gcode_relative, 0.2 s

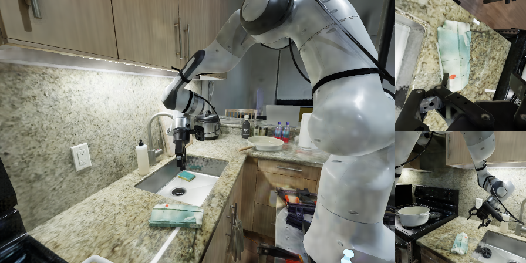R 491 -97 173, -27 53 -80, -30 75 59, 88. Camera 164 437 488, 41 -88 -24, -91 -42 -2

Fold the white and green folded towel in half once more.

G91 G1 X-0.2 Y0.0 Z13.1 A0.0 B-0.3 C0.0 S87.1
